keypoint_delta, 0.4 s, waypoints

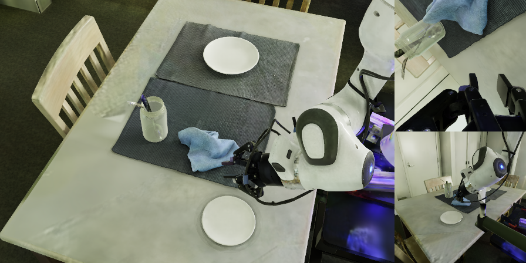R 79 848 553, -72 58 38, 14 66 -74, 30. Camera 977, 0 78 62, 100 0 0

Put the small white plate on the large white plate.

R599554419475498452508506499
